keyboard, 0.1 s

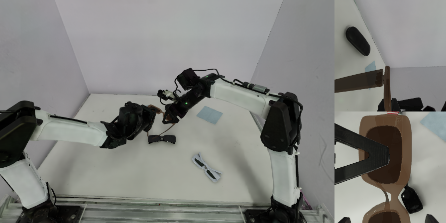R 12 482 517, -62 78 9, 40 21 89, 76. L -53 464 539, 41 22 89, 27 -96 11, 4. Camera 679, 1 66 76, 100 -1 0

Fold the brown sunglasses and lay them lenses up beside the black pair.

L> x4
